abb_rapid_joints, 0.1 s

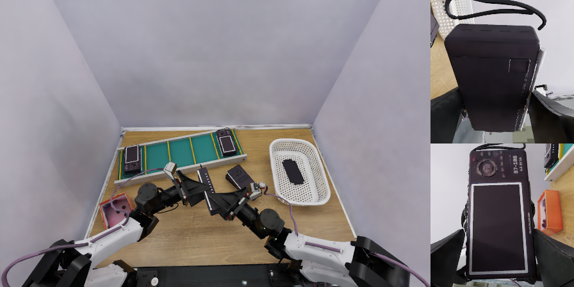R joints 52 64 14 56 8 84, 210 -16 235, 71 69 10, 12 2 -99, 85. L joints -32 75 27 49 32 -84, 245 14 237, 44 -90 1, -11 -5 99, 76. Camera -66 -8 887, 62 -3 -78, -5 -100 -1
T_ROB_R: MoveAbsJ [51.7,64.4,14.4,55.8,7.9,84.2], vmax, fine, tool0;
T_ROB_R: g_MoveTo 85.4;
T_ROB_L: MoveAbsJ [-31.6,75.0,27.1,49.1,32.3,-83.8], vmax, fine, tool0;
T_ROB_L: g_MoveTo 76.3;

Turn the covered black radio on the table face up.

T_ROB_R: MoveAbsJ [51.3,64.6,14.3,56.1,7.0,84.3], vmax, fine, tool0;
T_ROB_R: g_MoveTo 60.7;
T_ROB_L: MoveAbsJ [-31.6,75.0,27.1,49.1,32.3,-84.0], vmax, fine, tool0;
T_ROB_L: g_MoveTo 60.7;
